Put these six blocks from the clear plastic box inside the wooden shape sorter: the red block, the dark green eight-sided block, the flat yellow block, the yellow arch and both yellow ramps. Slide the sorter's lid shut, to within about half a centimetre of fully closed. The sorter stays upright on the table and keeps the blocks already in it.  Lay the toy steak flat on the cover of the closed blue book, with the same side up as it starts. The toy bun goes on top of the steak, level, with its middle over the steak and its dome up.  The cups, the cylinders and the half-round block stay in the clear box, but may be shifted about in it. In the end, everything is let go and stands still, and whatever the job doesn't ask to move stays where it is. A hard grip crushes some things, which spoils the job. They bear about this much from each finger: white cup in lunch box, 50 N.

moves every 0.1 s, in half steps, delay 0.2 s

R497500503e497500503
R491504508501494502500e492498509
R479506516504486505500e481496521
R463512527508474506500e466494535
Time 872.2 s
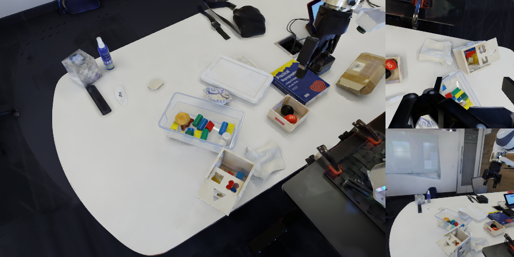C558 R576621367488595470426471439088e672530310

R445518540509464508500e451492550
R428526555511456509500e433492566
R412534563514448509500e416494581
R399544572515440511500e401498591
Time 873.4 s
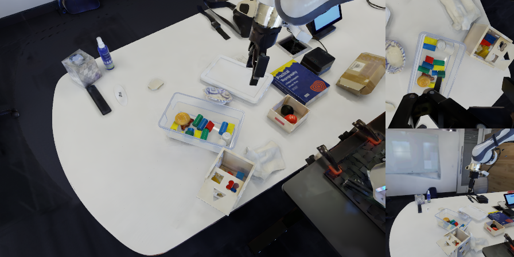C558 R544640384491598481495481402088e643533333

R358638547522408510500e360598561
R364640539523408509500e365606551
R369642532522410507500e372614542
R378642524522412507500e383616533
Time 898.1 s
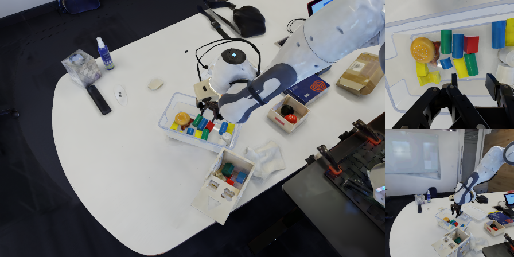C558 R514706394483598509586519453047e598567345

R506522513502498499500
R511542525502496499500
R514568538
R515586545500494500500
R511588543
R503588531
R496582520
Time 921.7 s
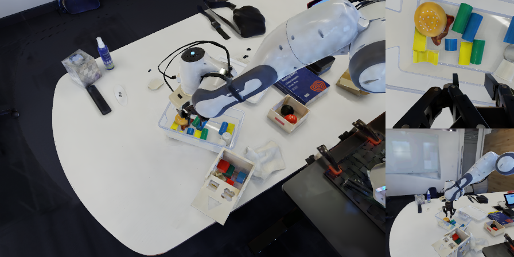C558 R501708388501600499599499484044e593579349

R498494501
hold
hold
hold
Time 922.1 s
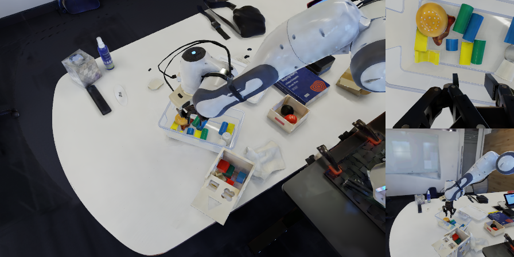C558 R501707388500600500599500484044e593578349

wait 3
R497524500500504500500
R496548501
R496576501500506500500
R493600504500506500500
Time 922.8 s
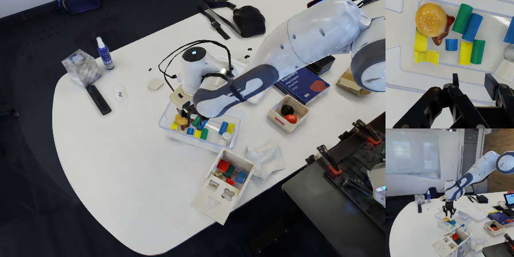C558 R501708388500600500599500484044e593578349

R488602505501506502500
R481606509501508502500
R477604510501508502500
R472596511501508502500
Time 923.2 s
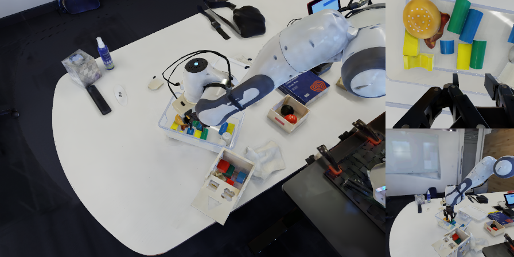C558 R503717387501600499598499481044e591583350

R472582511
R472572511
R475550511
R477532510
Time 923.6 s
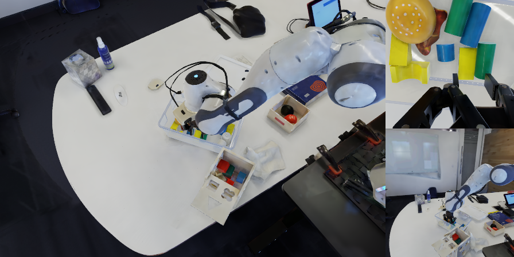C558 R503731387501600499598499478044e589593351

R481522509
R487522506
R500522503
R511520501
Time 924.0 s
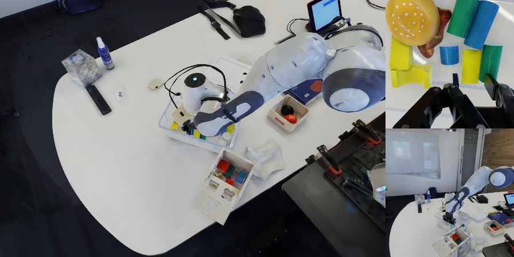C558 R502733388500600500597500477044e588597351

R511520501
R516520500
R520522499
R520528499
R519532497
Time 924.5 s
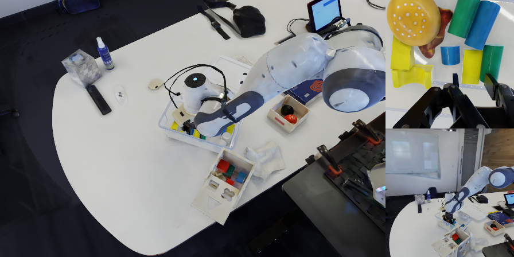C558 R501734388500600500597500477044e588597351

R519538497
R519540497
R517546498
R517552498
R517552498
R517552498
R517552498
R517552498
R517550498
R517552498
R517552498
R517552498
R517550498
R517550498
R517550498
R517552498
R517552498
R517550498
R500500500500500500500
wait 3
R491508502e496516498
R477518507499500498500e493542501
R471524509e493558501
R474524510e493556501
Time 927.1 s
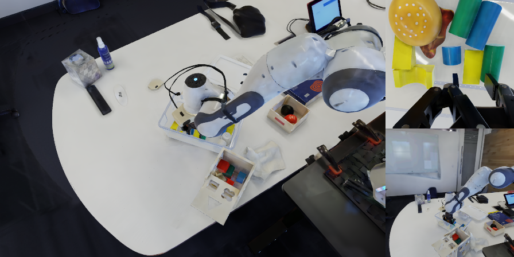C558 R501734388499600500597501477044e588597351

R480520507
R483514504
R485506505
R487500503
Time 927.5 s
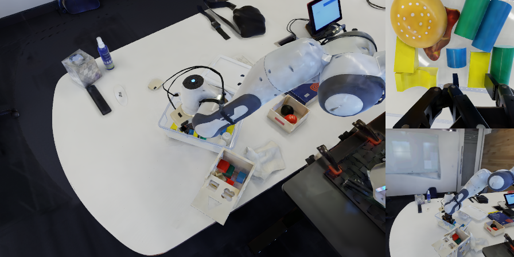C558 R499736389499600500597501478044e588601351

R487498503
R490500504
R493502501
R497504500
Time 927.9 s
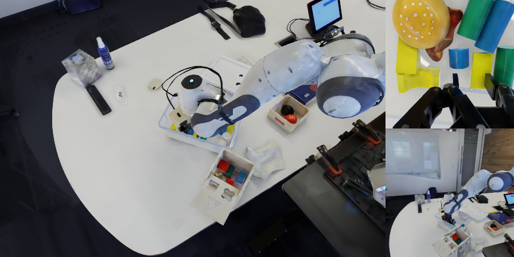C558 R498736389500600500597500477044e587603351

hold
hold
hold
hold
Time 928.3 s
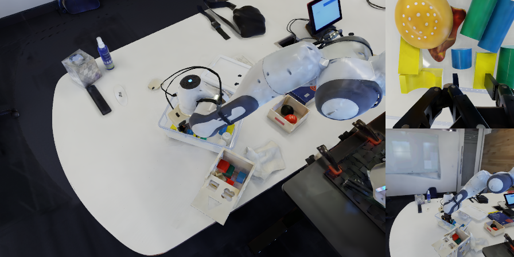C558 R497737389500600500597500477044e587604351

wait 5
R504496499
R509496498
R517496496
R523496493
R523496493
R527496492
R530496492
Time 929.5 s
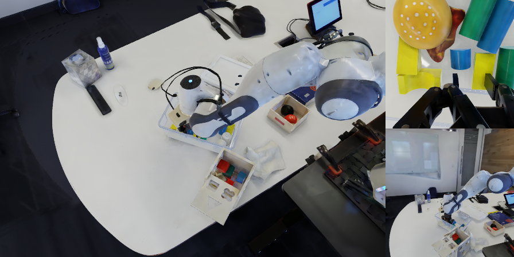C558 R498737389500600500597500478044e587604351

R532496491
R532496491
R531496489
R525496492
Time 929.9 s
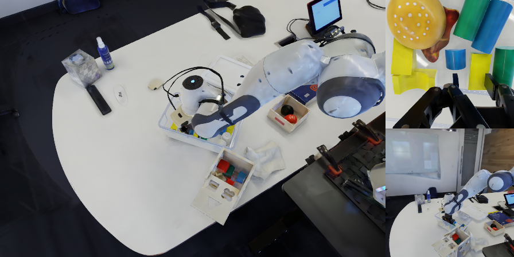C558 R500737389500600500597500478044e587602351

R520494493
R515492495
R512490495
R510490496
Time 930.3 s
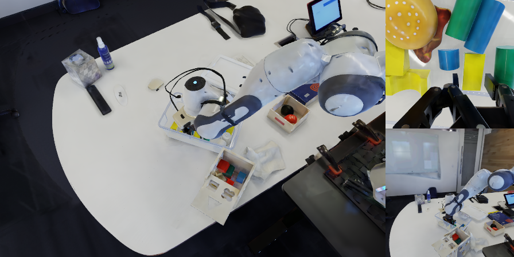C558 R502738388501600500597499478044e588600351

R509492495
R509492495
R507494496
R506496498
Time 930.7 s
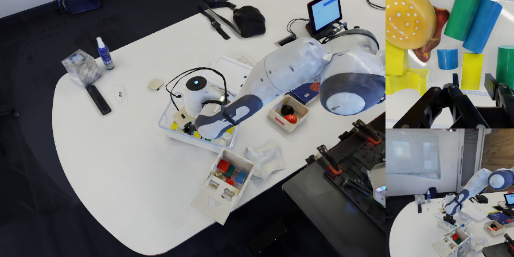C558 R503737388500600500597500477044e588599351

R502500499
hold
R496502498
R496502498
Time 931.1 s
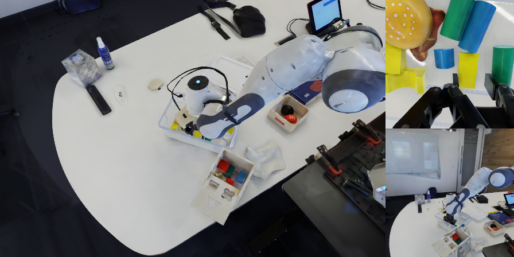C558 R504736388500600500597500477044e588597351

R496502498
R497502500
R496502501
R496502501
R496502501
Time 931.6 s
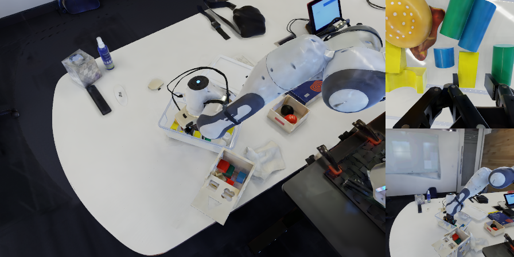C558 R504736388500600500597500477044e588597351

R493502504
R490502504
R485502505
R485502505
R488504505
R493508504
R494516502
R494522502
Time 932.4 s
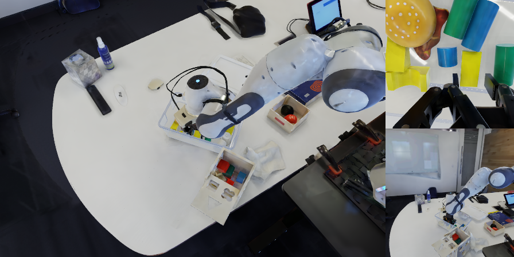C558 R503736388499600500597501477044e588597351

R494526502
R494528502
R494526502
R494520502
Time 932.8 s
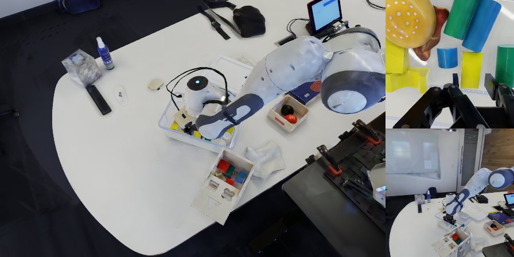C558 R503737388499600500597501477044e588598351

R494514502
R494510502
R494506502
R497506503
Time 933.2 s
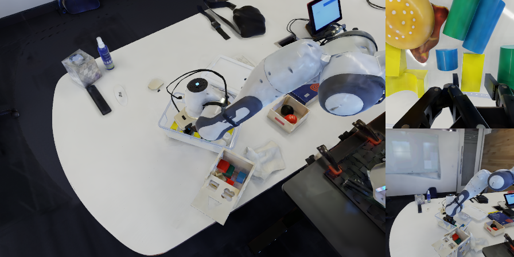C558 R503739388499600500597501477044e588601351

R498504501
hold
hold
hold
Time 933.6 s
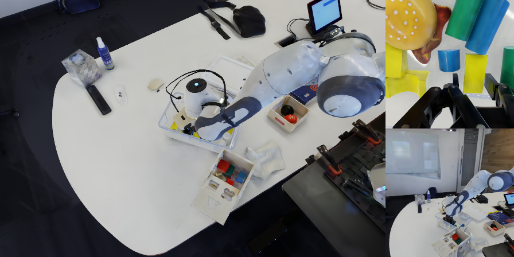C558 R502740388499600500597501477044e588602351

hold
R503498500500500497460
R503498500500500497460
R501498502502500499460
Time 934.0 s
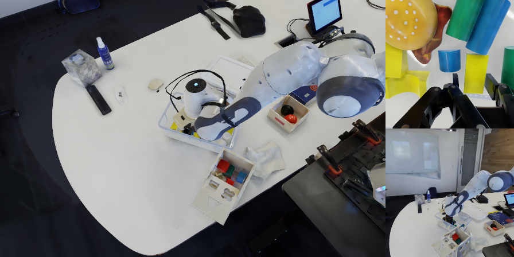C558 R502740388500600500597500478042e587602351

R498498501502500499470
R501498502502500499471
R501498502502500499471
R501498502503500500471
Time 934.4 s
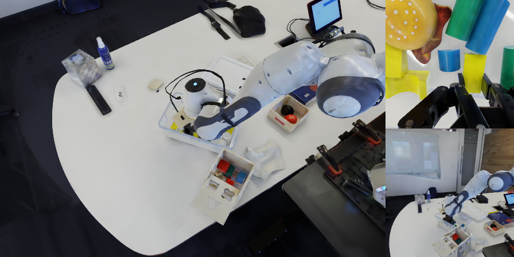C558 R502740388500600499597500478029e587602351

hold
hold
hold
hold
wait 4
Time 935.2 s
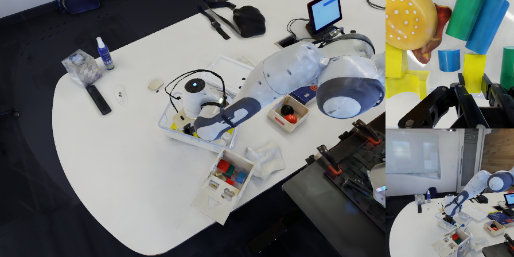C558 R502740388501600500598499478029e587602351

hold
hold
hold
hold
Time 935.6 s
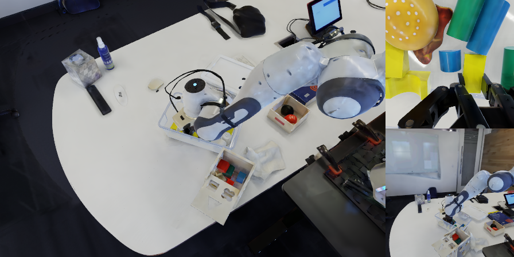C558 R502740388500600501597500478029e587602351

hold
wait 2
R502478499
R502458499
R502416499
